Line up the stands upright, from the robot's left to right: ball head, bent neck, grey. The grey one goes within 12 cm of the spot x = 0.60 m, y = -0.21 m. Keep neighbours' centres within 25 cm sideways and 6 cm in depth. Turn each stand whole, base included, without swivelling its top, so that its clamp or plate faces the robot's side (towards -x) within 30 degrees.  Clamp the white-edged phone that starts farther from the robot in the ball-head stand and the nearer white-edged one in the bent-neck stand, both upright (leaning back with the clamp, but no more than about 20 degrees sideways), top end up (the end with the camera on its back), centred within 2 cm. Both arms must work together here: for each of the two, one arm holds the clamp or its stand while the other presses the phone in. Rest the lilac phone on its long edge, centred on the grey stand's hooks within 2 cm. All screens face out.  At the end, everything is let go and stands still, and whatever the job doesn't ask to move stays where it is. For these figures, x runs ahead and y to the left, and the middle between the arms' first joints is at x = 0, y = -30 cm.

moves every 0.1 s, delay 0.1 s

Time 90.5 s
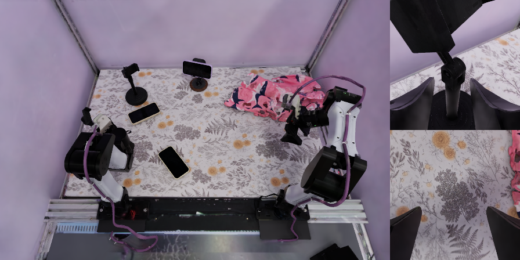C560 R574696360435570530540497592086 L386712377420497560560498580032

L500501500499501501482
L500501500499501500484
L500501500500500500484
L500501500500500500484
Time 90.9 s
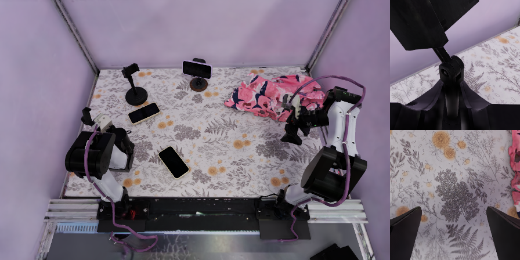C560 R574696360435570530540497592086 L386712377420497560561500580017

hold
hold
hold
hold
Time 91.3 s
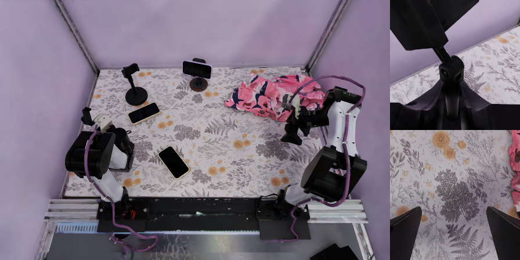C560 R574696360435570530540497592086 L386712377421497561561500580017

L500496499
L500492499
L500485499
L500479499
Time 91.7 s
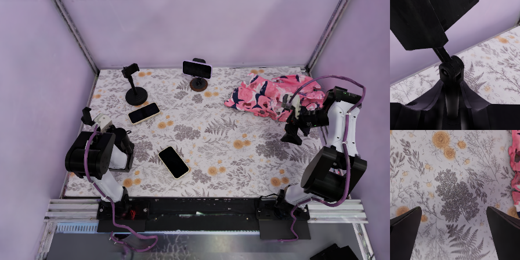C560 R574696360435570530540497592086 L386712377421497561561500579017

L500472499
L500466500504499500490
L502460503506500500490
L503457506507501499490
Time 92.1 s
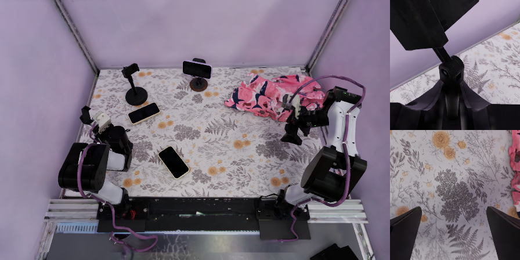C560 R574696360435570530540497592086 L386709376421501561561505579017

L509457511506505499490
L515459515506509500490
L524464521506515500490
L530467526506520500490
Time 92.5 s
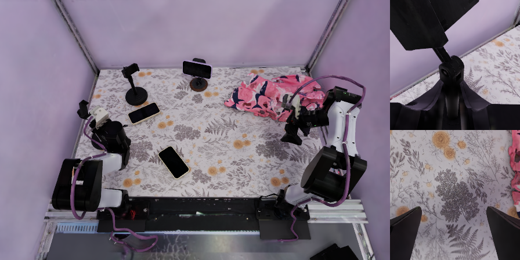C560 R574696360435570530540497592086 L387702377424501565565505576017

L538467531507525499490
L542463535509527499490
L544461537510528498490
L546460538511529498490
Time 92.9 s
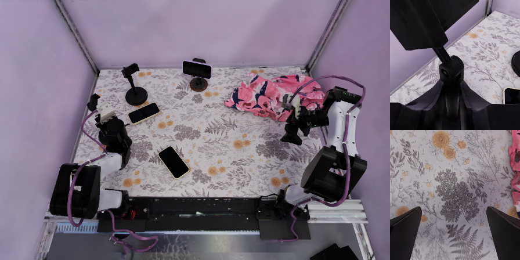C560 R574696360435570530540497592086 L396701384440505580580507560017

L545460536512529498490
L544460535513528498490
L546460536513529498490
L546461538512529498490
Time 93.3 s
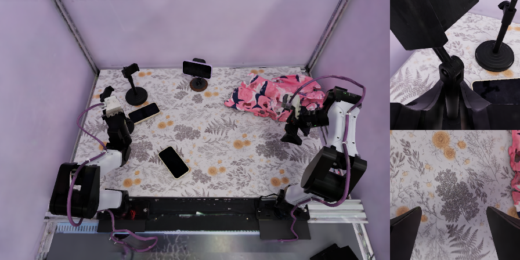C560 R574696360435570530540497592086 L408701392463508593593505536017

L548458539513530498490
L548456538514531498490
L547454537515530497490
L545453536515530497490
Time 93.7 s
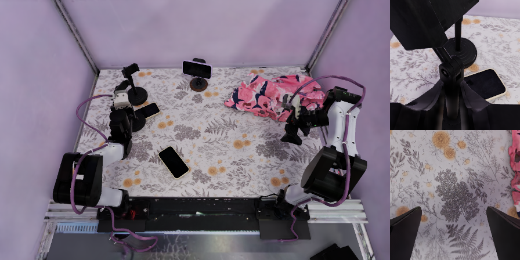C560 R574696360435570530540497592086 L421702401491512599600503508017

L546451537517530497490
L547448537518531497490
L546447536518530497490
L545446534519529497490
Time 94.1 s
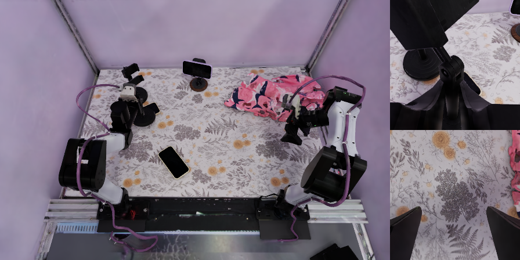C560 R574696360435570530540497592086 L432704410519515597598499481017

L545445533519529496490
L546446533519530496490
L546449533519530496490
L546451532519531496490
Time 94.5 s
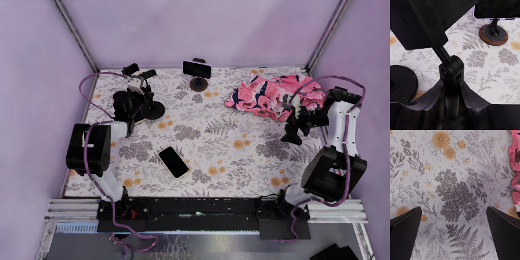C560 R574696360435570530540497592086 L444704419545514588589495455017

L546453530518531496490
L546455528517531496490
L543459525516529496490
L540464522515527496490
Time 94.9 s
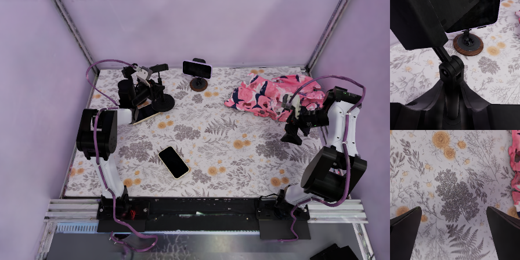C560 R574696360435570530540497592086 L456705429568509573573494432017

L534473516513523497490
L529480511512519497490
L522485506512513497490
L516485504512509497490
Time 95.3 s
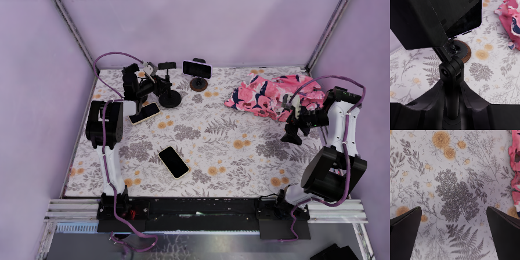C560 R574696360435570530540497592086 L464709434581507558558493419017

L511477503513505497490
L509479504511503497490
L508483504510502497490
L507487504509502498490
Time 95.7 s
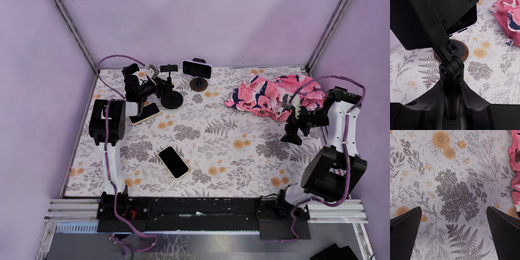C560 R574696360435570530540497592086 L465711435584503554554496416017

L507489504507501498490
L506489503505501498490
L505491503504500498490
L505494503503500498490
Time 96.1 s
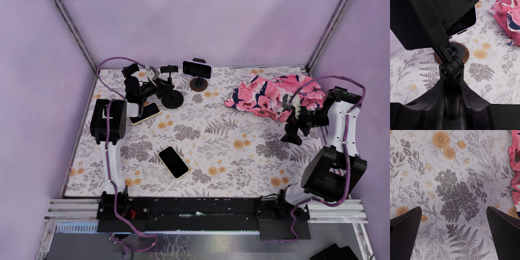C560 R574696360435570530540497592086 L466712435585501553553499415017

L505497503503500498490
L505500503
L505499503
L504499503
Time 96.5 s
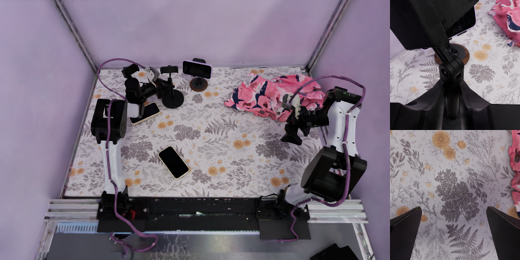C560 R574696360435570530540497592086 L466712435585498553553501415017

L504499503
L504499503
L504499503
L504499503
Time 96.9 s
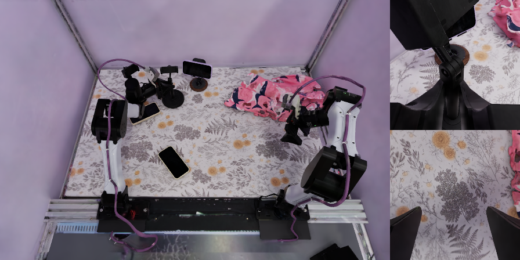C560 R574696360435570530540497592086 L466712435585498553553501415017

L504499502
L504499501
L503499501
L503499501
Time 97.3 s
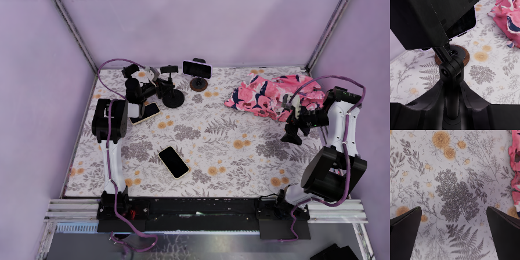C560 R574696360435570530540497592086 L466712435585498553553500415017

L503499500
hold
hold
hold
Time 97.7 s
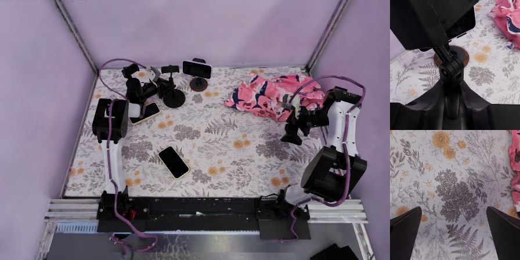C560 R574696360435570530540497592086 L467712436585498553553500415017

hold
R489502506501501503470 L499499500500500500540
R478504513503501506470 L499499500500500500540
R467507520505503509479 L499499500500500500536
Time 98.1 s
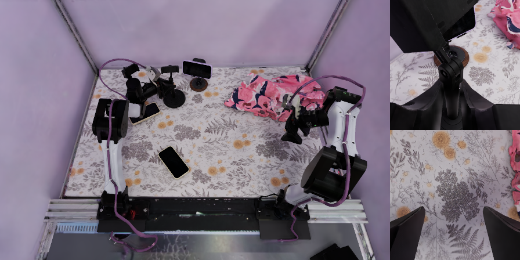C560 R574697360435570530540498592067 L467712436585498553553500415037

R459505526507503511500
R465500526509504511500 L498499500
R466497530510505511500 L494497497499499501500
R464498532511506512500 L490496494
